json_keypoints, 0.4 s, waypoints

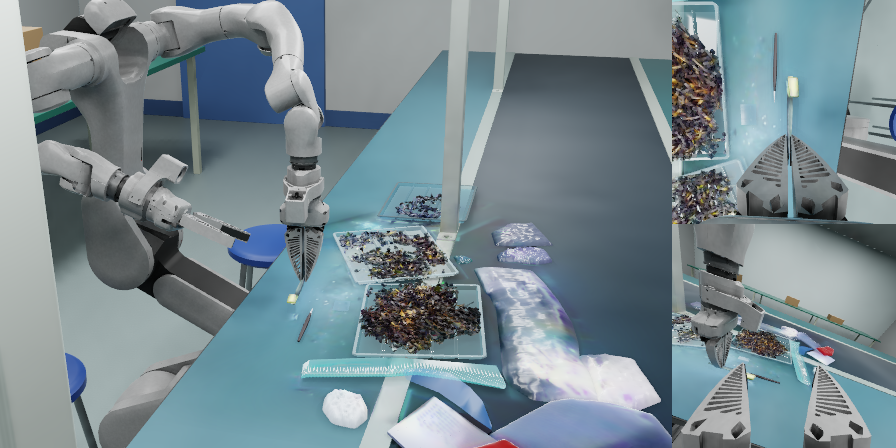R 370 -255 188, 94 1 -34, 12 -94 31, 119. L 455 -91 49, 0 -4 -100, -100 -9 0, 4. Camera 927 -1674 805, -23 90 -36, 97 25 0
{"right": {"points": [256.9, -256.1, 228.9, 361.1, -189.3, 166.2, 378.0, -320.7, 209.1]}, "left": {"points": [454.8, -86.0, 169.1, 443.0, -91.7, 49.2, 466.7, -89.6, 49.2]}}

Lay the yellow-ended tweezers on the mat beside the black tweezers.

{"left": {"points": [450.4, -100.3, 145.4, 440.2, -105.1, 25.5, 460.2, -104.6, 25.4]}}
